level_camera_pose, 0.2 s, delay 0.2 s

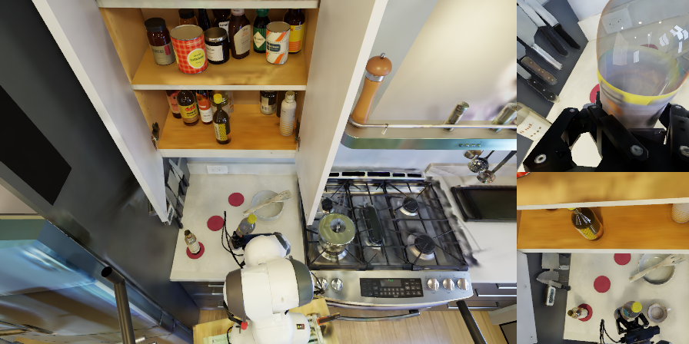R -85 1251 573, -46 40 80, 85 45 27, 63. Camera 1407, 0 80 60, 100 0 0
R479813393454540580585545527063

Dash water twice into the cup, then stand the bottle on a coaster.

R478813395454540579586499550023
